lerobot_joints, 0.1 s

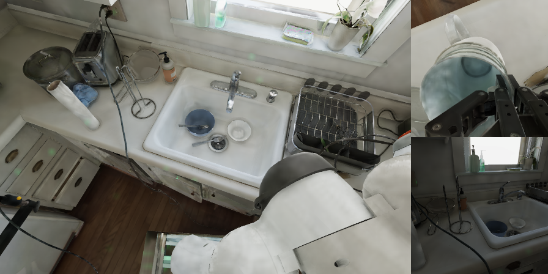R joints -30 16 -41 -103 8 118 -36, 228 -585 189, -5 -6 -100, 60 80 -8, 9. Camera 97 35 815, 45 2 -89, 4 -100 0
{"j1.pos": -30.0, "j2.pos": 16.3, "j3.pos": -41.1, "j4.pos": -103.3, "j5.pos": 7.9, "j6.pos": 117.6, "j7.pos": -35.7, "grip.pos": 10}

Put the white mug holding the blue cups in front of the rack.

{"j1.pos": -30.0, "j2.pos": 18.1, "j3.pos": -41.4, "j4.pos": -102.7, "j5.pos": 8.5, "j6.pos": 118.9, "j7.pos": -35.6, "grip.pos": 0}
